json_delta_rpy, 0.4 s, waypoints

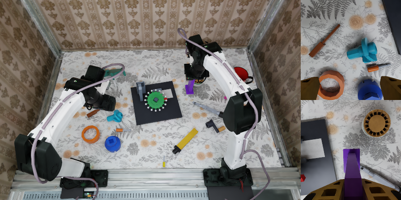R 411 -177 170, 25 2 -97, 5 -100 -1, 15. L 280 224 164, 27 -4 -96, -19 -98 -1, 67. Camera -161 0 965, 50 2 -87, 0 -100 -2

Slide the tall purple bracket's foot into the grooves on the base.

{"right": {"position": {"x": 12.1, "y": 98.0, "z": -27.2}, "rotation": {"roll": -0.4, "pitch": -1.1, "yaw": 6.6}, "grip": 0.00}, "left": {"position": {"x": -0.1, "y": 0.0, "z": -0.1}, "rotation": {"roll": 0.0, "pitch": 0.1, "yaw": 0.0}}}
